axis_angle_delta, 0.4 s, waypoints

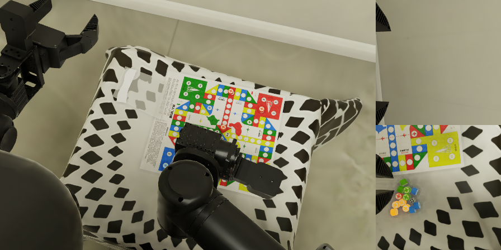R 322 -111 45, 0 -3 -100, -99 12 0, 17. L 578 218 184, 95 -14 -27, -15 -99 0, 94. Camera 95 -131 967, 35 9 -93, 25 -97 0

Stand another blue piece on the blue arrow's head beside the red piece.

right position: -1.2 -3.1 -1.0; rotation: 0.09 -0.04 -0.99 15.2; gripper: 1.8
